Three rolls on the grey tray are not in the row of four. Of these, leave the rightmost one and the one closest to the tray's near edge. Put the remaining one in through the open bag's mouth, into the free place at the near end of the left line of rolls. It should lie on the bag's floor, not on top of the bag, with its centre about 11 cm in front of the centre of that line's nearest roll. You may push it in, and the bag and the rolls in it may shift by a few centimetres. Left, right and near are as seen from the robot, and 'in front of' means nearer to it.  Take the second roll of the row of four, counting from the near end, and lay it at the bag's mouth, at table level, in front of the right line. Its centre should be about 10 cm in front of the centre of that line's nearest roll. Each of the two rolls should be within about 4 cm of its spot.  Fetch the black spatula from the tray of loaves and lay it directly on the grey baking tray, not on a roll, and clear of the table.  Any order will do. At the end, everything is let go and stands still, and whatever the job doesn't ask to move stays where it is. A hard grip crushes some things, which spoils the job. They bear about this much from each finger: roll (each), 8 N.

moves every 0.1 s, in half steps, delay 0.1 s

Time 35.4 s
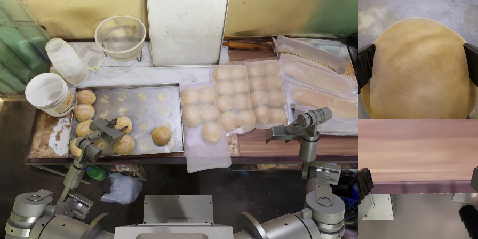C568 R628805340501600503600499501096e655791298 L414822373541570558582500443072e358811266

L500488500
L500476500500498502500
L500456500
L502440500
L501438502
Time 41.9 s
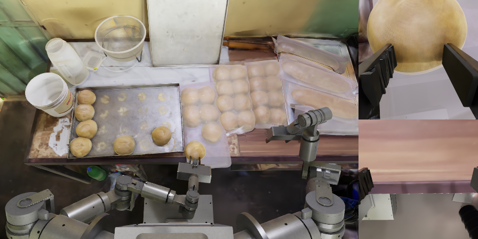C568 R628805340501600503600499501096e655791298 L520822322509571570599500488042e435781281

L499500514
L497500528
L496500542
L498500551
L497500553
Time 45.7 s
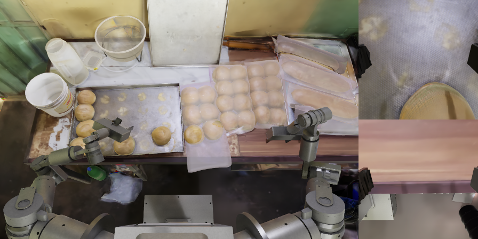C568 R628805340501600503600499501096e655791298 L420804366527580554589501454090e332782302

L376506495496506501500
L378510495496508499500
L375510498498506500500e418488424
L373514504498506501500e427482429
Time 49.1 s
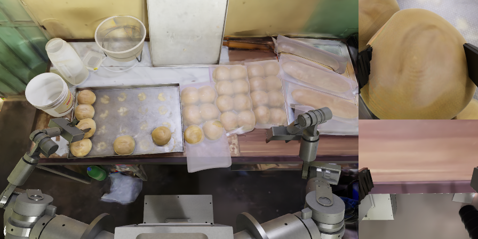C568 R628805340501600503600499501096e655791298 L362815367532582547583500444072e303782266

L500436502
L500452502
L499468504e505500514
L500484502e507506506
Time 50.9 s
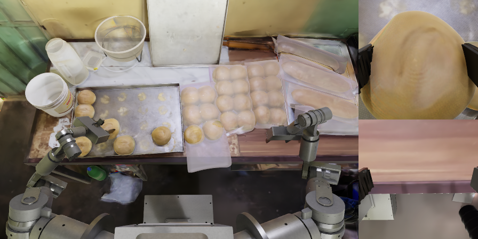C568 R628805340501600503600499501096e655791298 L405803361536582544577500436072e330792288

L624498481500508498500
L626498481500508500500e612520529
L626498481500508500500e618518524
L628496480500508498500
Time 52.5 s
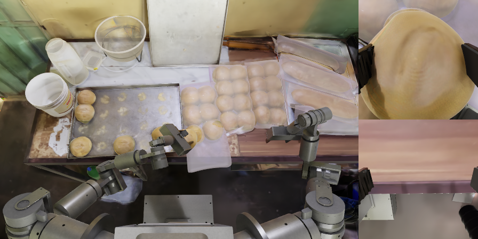C568 R628805340501600503600499501096e655791298 L513803345546582534559501419072e413784300

L618500479500508500500
L616502481500508500500e571434503
L593524483e551450502
L570546490502502500500
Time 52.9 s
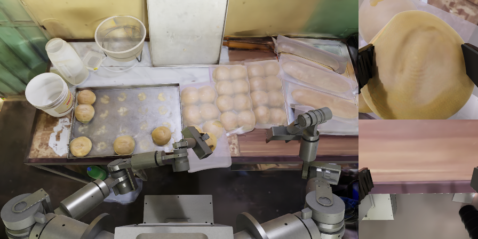C568 R628805340501600503600499501096e655791298 L538804341549582531554500416072e429773298

L546562487
L532570487
L518556492e506494499
L510538494e499488512
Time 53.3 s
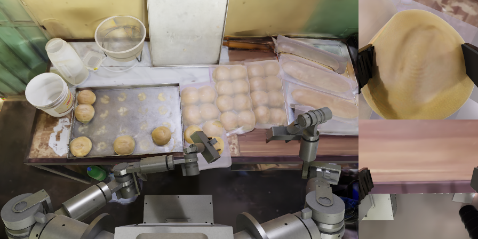C568 R628805340501600503600499501096e655791298 L548817339549581531554500416072e434771294

L501526502
L500522500
L500514500
L500504500e498494508
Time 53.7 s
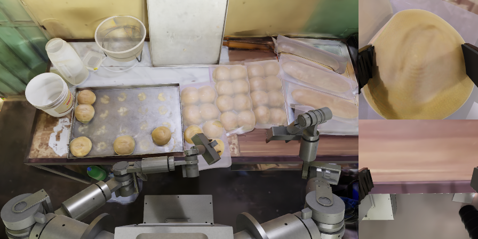C568 R628805340501600503600499501096e655791298 L549823339549581532554501416072e434770295

Le498494508
hold
hold
hold
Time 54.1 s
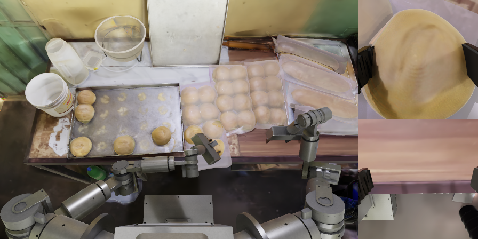C568 R628805340501600503600499501096e655791298 L549823339549581532554501416072e434770296

hold
hold
L500500500500500500517
L500500500500500500517
hold
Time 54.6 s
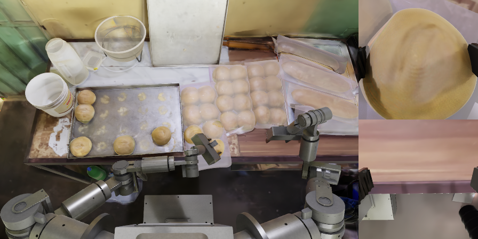C568 R628805340501600503600499501096e655791298 L549823339549581532554501416087e434770296

hold
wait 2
L495484497
L489468493
L479446493
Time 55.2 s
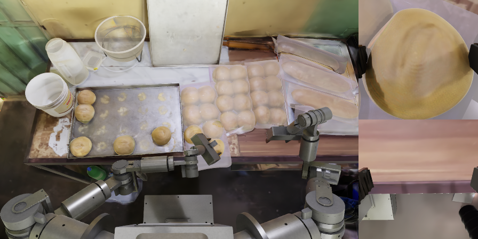C568 R628805340501600503600499501096e656790298 L548821338548582532554501416089e432770297

Re520490501 L467426492e470482546
Re527488500 L440440502498498500500e447490555
L412456514500498502500
L394472522497498503500
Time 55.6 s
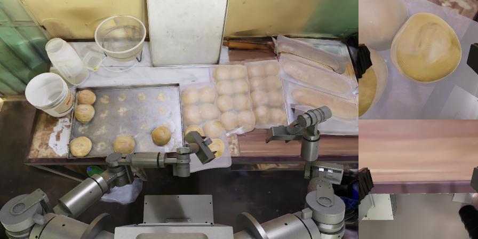C568 R628805340501600503600499502096e658789298 L537808337548582531554501416089e424769305

L382482527497496503500
Re527486500 L377486530
Re529484501 L376488527498496501500
L376488527497496503500
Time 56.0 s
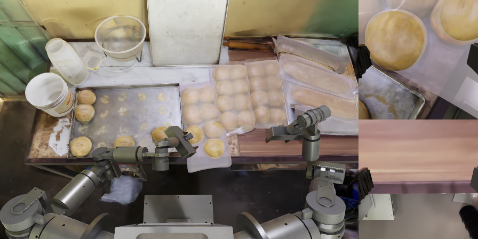C568 R628805340501600503600499502096e660788298 L512804342545584531556500417089e405774313

L377486530497496503500
L380486528497496503500
Re527484500 L376486527497496503500e416522500
R517500506504500501482e546480490 L376486527498496501500e417522492
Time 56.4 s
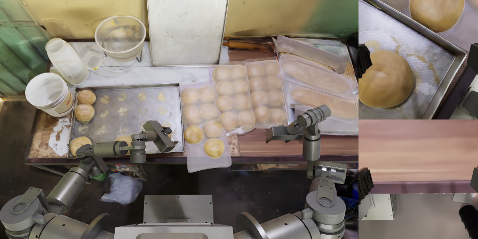C568 R628805340501600503600499502096e662787298 L485800348542586530558500419089e385777317

R538500513508500500482 L378486526498494501500
R566502526516500500494 L376486527499494504500
R592504537523500499500 L376486527499496504500
R610508539525502500500 L376486529497496503500
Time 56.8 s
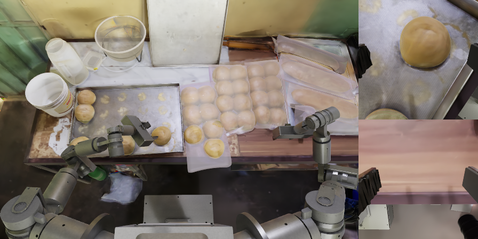C568 R639805346500599513600499502080e674783290 L458797354539587530561500421089e366780316

R619510543527502500500 L376486529e427508480
R620516541527500500500 L378484528498496501500e432510475
R618524539524500502500 L381488525497494503500
R600524530520502503500 L395488524
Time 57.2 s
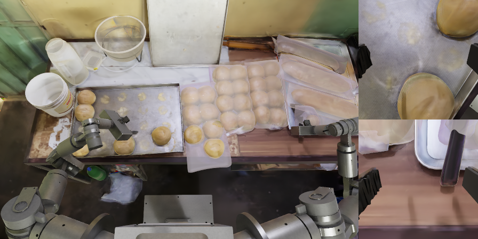C568 R664807357500594535600499502080e693776269 L432794359537588529563500422089e349780312

R581524524518502502500 L413490520498496501500
R553520517512500501500 L439492514e474502488
R530514511508500502500 L459494509e492506492
R508506508 L483498502
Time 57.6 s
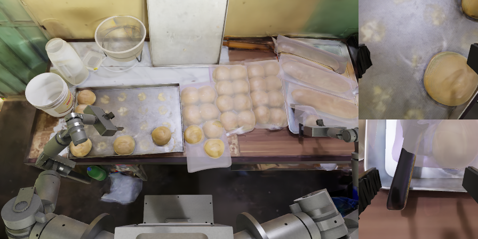C568 R681812362501589546600498502080e700770255 L415792363535589529564500423089e339779309

R494502501 L496500501
R489498502
R489498502
R489498503
R489498503
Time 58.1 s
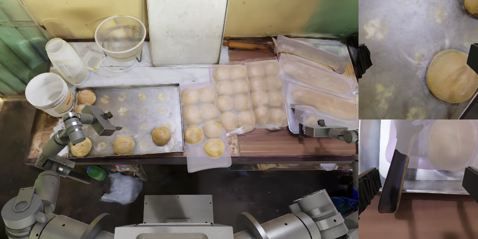C568 R682812363501588547600498502080e700770253 L414792363535589529565499424089e338779309

R494498501
hold
hold
hold
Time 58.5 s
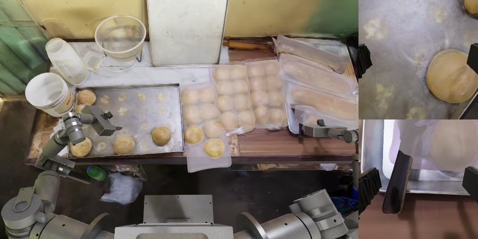C568 R682812363500588547600499501080e700770254 L414792363535589529564499424089e338779309

hold
R489506502500510502460
R479512503500518502460
R469518507500522500485
R463524508500528500495
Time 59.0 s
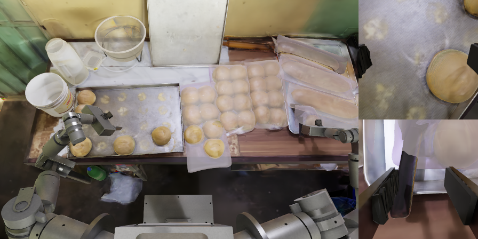C568 R679814363504588547600500492043e698773256 L414792363535589529564499424089e338779309

R473530510500518500500
R487534513500506500500
R498534510
R501530506
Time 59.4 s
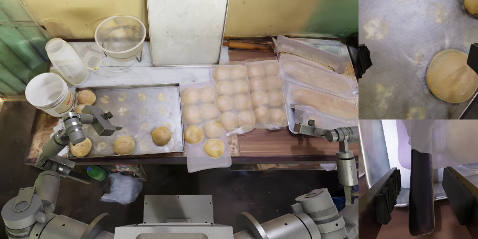C568 R674821365509588546598500480041e693779260 L414792363535589529564499424089e338779309

R500516502500500500460
R498504500500500500460
R500502500500500500476
R500500500500500500476
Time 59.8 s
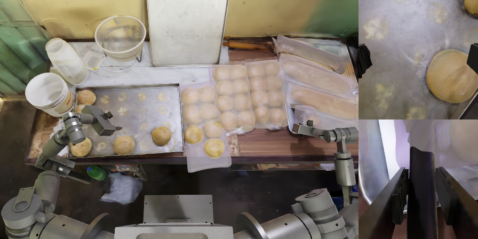C568 R674824366509588546598500480025e692780259 L414792363535589529564499424089e338779309

R500500500500500500476
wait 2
R499484496
R498470491
R495448476
R493432461
R496422472
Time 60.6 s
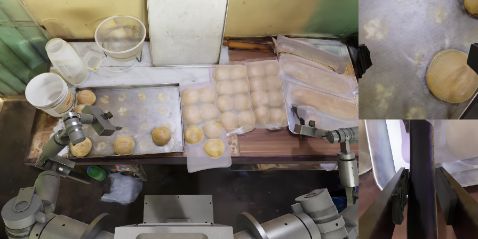C568 R673815362509588546598500480025e695777259 L414792363535589529564499424089e338779309

R499420485
R500436498
R503456505
R501478504
